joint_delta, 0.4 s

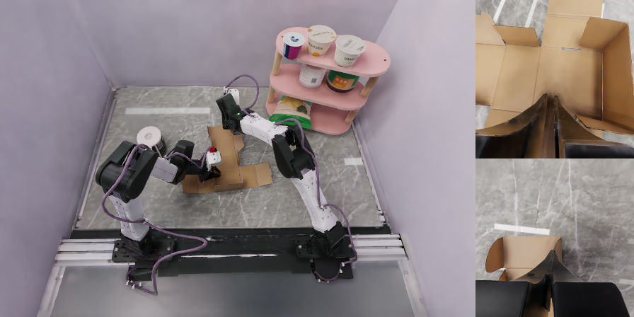R joints 36 141 113 -18 21 20, 524 15 51, 74 10 -67, 12 -99 -1, 0. L joints -25 106 35 29 45 34, 294 61 21, 19 -87 -46, -98 -21 -3, 12. Camera -187 17 949, 51 -3 -86, -2 -100 3

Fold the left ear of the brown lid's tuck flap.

R498501487482501499500 L499503497481493498501
